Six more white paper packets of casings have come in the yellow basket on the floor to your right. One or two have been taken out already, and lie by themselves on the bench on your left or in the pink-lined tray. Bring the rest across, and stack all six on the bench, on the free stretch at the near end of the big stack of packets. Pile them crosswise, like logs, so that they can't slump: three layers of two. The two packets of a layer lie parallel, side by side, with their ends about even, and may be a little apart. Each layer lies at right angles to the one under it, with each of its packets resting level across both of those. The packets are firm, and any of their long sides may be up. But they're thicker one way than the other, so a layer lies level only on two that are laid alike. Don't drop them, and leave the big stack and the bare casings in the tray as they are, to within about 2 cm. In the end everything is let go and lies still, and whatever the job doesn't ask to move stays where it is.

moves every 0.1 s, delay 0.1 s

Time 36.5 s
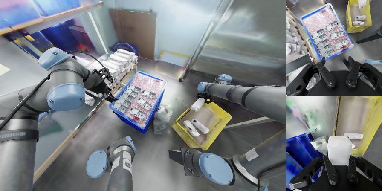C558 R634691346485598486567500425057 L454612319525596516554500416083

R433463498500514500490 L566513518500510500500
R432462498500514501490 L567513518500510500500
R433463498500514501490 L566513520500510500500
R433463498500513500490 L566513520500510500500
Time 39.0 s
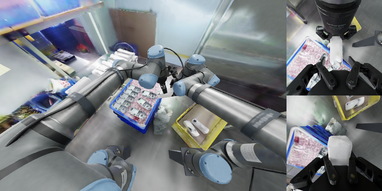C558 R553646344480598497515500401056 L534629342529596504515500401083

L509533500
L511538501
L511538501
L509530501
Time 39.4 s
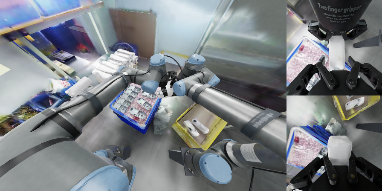C558 R553646344480598497515500401056 L537640342529596504515500401083

L506522500
L502510500500500500460
L501505499500500500460
L500502499500500500460
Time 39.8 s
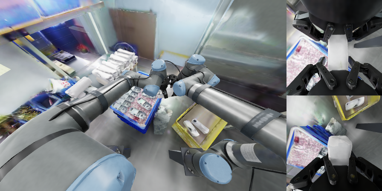C558 R553646344480598497515500401056 L539647343529596504515500401074

L500501499500500500460
L500501499500500500460
L499501499500500501460
L499501499500500501460
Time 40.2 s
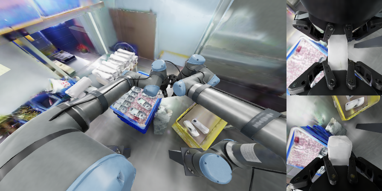C558 R553646344480598497515500401057 L539647343529596505515500401056

hold
hold
hold
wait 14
R500500500500500500523
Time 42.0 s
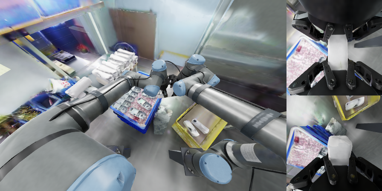C558 R553646344480598497515500401056 L539647343528596505515500401056

R500500500500500500523
R500500500500500500523
R501501500500500500516
hold
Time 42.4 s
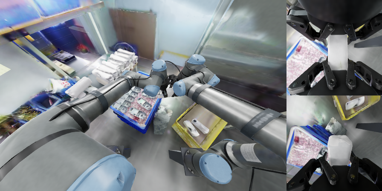C558 R553646344479598497515500401079 L539647343528596505515500401056

hold
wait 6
R508500501 L493499499
R516500502 L486499497
R534500505 L469496495
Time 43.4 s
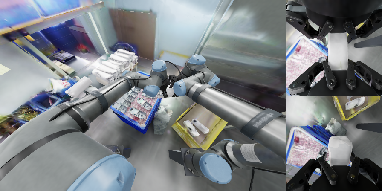C558 R555647345479598497515500401079 L537647342528596504515500401056

R546500507 L457493494
R561510504501494500500 L441488491500499499490
R566520498501488500500 L434485489500498499490
R564537488500478500500 L430480485500493500490
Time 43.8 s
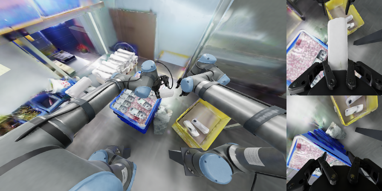C558 R572648346480598496518500402079 L522645339529596504516500401056

R558546482500472500500 L432476483501490500490
R552554477500468500500 L433473481501487500490
R552554476500468500500 L433472481501487500490
R551554476500468500500 L433472480500487500490
